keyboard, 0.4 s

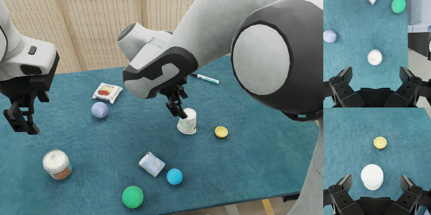R 80 637 545, 52 85 -5, -9 -1 -100, 85. L -282 444 354, -1 100 4, 4 4 -100, 85. Camera 771, 0 76 65, 100 0 0

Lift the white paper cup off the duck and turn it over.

R> f12 w5 l1
